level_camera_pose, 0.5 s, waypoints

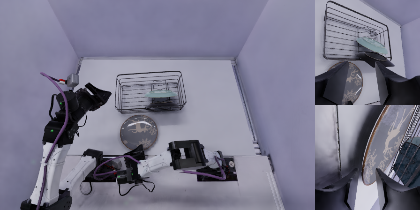R -95 933 254, -21 58 79, -15 -81 56, 28. L -234 633 408, 28 34 90, 77 -64 0, 45. Camera 962, 0 87 49, 100 0 0
R476733313479558579485419556028 L442658352528534590577436500045

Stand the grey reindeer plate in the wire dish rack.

R476734314479559578485419557029 L442658352528534590577436500044
